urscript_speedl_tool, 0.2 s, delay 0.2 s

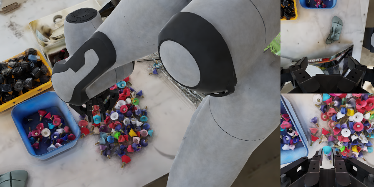R -112 1000 558, 3 98 -20, 97 2 22, 19. L -432 786 397, -3 100 1, 51 2 -86, 85. Camera 1093, 0 85 53, 100 0 0

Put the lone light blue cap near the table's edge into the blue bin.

speedl(in_tool([0.047, -0.139, -0.010, -0.04, 0.20, -0.18]), a=5) # right
rq_move(255) # right
speedl(in_tool([0.000, 0.000, 0.000, 0.00, 0.00, 0.00]), a=5) # left
rq_move(0) # left
